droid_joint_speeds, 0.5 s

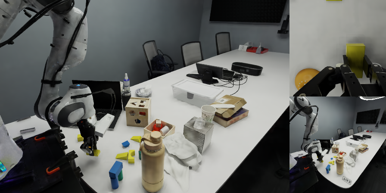R joints 8 42 -14 -156 -24 201 -110, 315 -5 53, 2 1 -100, -78 -63 -2, 29. Camera 118 -644 648, 57 69 -44, 77 -64 -1

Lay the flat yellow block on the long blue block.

[-0.38, -0.36, 0.24, 0.00, 0.17, -0.38, 0.39, 1.00]
